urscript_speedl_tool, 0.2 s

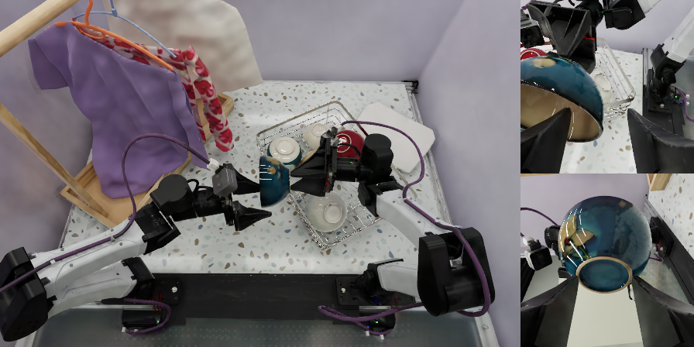R 85 710 382, -99 7 13, 6 100 -5, 60. L 11 696 318, 98 -1 20, 20 -6 -98, 61. Camera 952, 0 87 48, 100 0 0

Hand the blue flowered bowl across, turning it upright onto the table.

speedl(in_tool([0.000, 0.000, 0.000, 0.00, 0.00, 0.00]), a=5) # right
rq_move(197) # right
speedl(in_tool([0.000, 0.000, 0.000, 0.00, 0.00, 0.00]), a=5) # left
rq_move(77) # left
